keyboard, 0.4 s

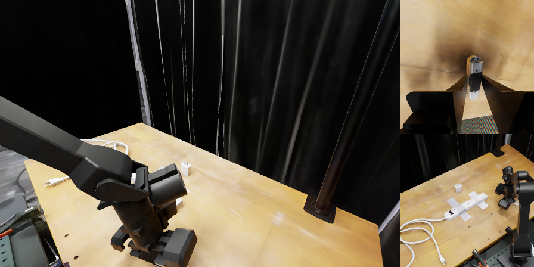R -79 411 195, 28 95 -12, 88 -31 -36, 22. Camera 438, 0 44 90, 100 0 0

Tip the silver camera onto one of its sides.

> a1 r18 s1 i5 e7 l1 x11
